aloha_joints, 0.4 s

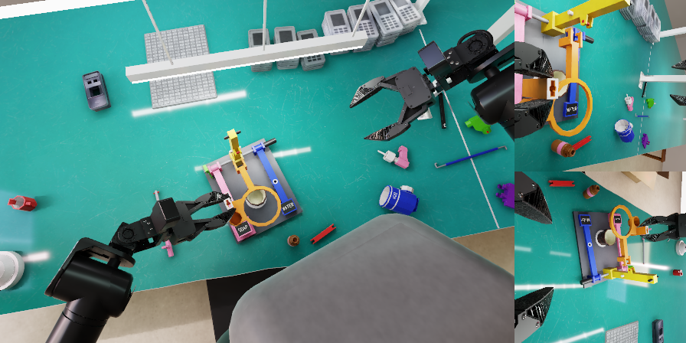R joints -28 -62 25 -96 -23 10 85, 413 -244 221, -8 73 -68, 99 10 0, 82. L joints 24 51 -5 -131 19 22 -45, 298 95 136, 21 -84 -50, -97 -25 1, 26. Camera 168 51 861, 27 -6 -96, -21 -98 0
[0.415, 0.886, -0.085, -2.278, 0.335, 0.377, -0.791, 0.28, -0.491, -1.080, 0.438, -1.680, -0.400, 0.168, 1.478, 0.89]

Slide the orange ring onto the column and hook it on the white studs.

[0.399, 0.790, -0.061, -2.317, 0.253, 0.449, -0.863, 0.00, -0.491, -1.080, 0.438, -1.680, -0.400, 0.168, 1.478, 0.89]
